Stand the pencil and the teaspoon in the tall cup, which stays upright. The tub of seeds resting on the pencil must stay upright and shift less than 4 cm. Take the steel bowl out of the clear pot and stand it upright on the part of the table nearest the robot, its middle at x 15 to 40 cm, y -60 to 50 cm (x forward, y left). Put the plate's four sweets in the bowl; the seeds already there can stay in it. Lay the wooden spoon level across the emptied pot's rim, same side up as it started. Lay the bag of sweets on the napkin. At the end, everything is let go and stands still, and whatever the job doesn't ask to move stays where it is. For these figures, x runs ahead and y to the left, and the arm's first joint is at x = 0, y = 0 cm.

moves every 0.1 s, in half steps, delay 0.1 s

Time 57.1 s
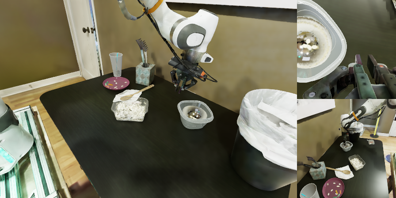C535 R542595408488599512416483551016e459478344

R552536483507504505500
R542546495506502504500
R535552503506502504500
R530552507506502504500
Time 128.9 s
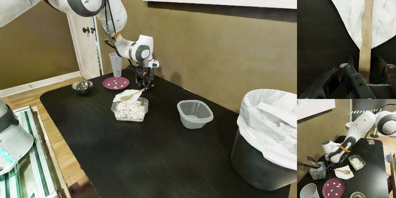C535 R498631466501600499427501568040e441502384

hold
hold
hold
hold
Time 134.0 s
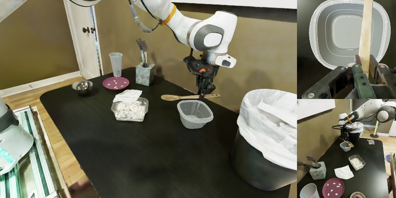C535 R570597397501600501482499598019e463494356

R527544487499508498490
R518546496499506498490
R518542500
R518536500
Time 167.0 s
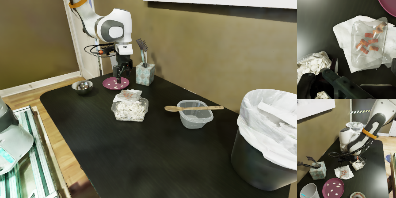C535 R470601437500600499544501590088e415459368

hold
hold
hold
hold
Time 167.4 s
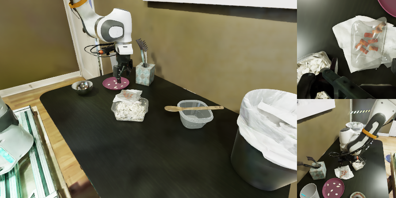C535 R470601437500600499544501590088e415459368

done
